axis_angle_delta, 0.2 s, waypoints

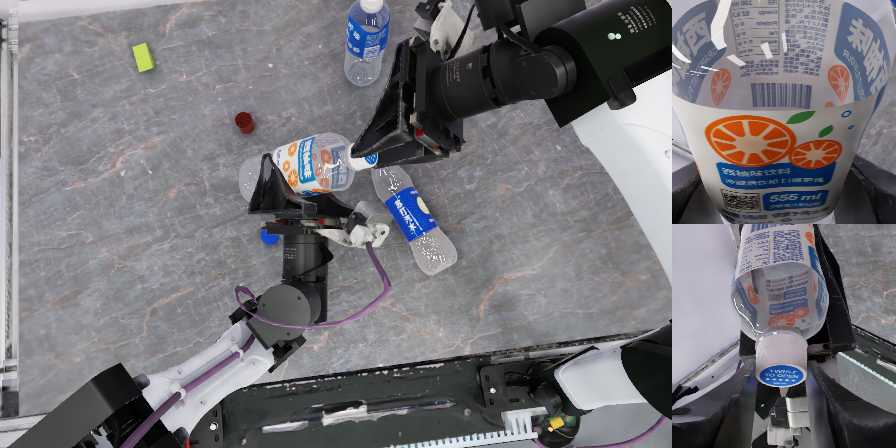R 325 -52 276, 9 73 -68, -20 -65 -73, 29. L 344 46 188, 98 -14 13, 0 -67 -74, 53. Camera 166 5 726, 17 -2 -98, -12 -99 0

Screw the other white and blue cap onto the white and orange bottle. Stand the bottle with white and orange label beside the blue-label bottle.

right position: 0.1 -0.1 0.2; rotation: 0.14 0.68 -0.72 14.5; gripper: 2.2
left position: 0.0 0.2 0.1; rotation: 0.51 -0.24 0.83 0.7; gripper: 3.9
